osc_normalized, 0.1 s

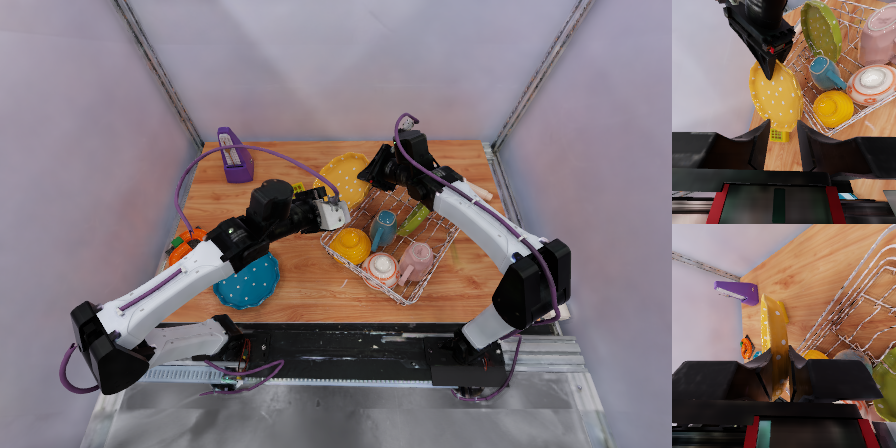R 403 -45 233, 69 47 -55, 0 -76 -65, 19. L 283 54 271, 60 -70 -39, -73 -29 -62, 42. Camera -113 11 855, 51 3 -86, 2 -100 -2

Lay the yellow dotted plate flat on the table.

[-0.006, -0.008, -0.011, -0.008, 0.008, -0.003, 1.00, 0.000, 0.000, 0.000, 0.001, 0.002, 0.004, 0.07]
